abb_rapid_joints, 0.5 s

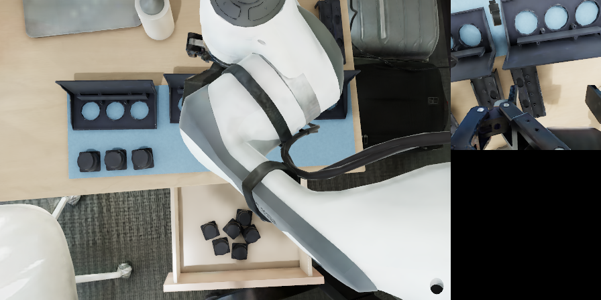R joints -3 42 15 -90 -21 137 46, 719 116 147, 13 -4 -99, 38 93 1, 75. Camera 525 199 793, 6 -6 -100, -24 -97 4
MoveAbsJ [-2.9,42.3,15.3,-90.4,-21.1,137.5,46.1], vmax, fine, tool0;
g_MoveTo 74.6;

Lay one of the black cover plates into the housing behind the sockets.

MoveAbsJ [-7.0,51.4,16.4,-81.0,-23.3,139.5,30.2], vmax, fine, tool0;
